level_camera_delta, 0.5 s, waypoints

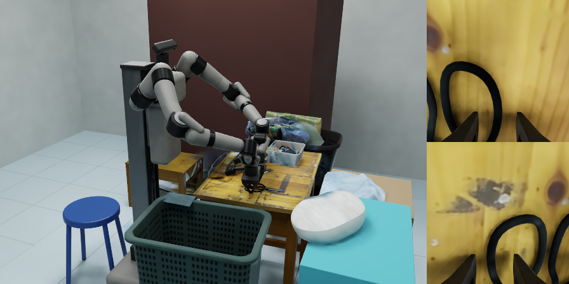R 163 800 1598, 6 97 23, 25 -24 94, 25. L 196 801 1677, -3 99 -15, 28 15 95, 26. Camera 815, 0 34 94, 100 0 0

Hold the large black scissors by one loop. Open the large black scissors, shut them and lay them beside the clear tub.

R502499496499498500475 L503499502500503500474
